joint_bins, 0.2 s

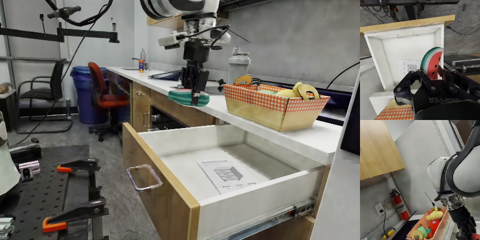R joints 14 4 -2 -133 1 134 13, 491 104 59, -6 0 -100, 2 100 0, 50. Camera 214 -472 177, 38 88 -28, 92 -38 6

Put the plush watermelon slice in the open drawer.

128 140 129 124 129 143 124 28
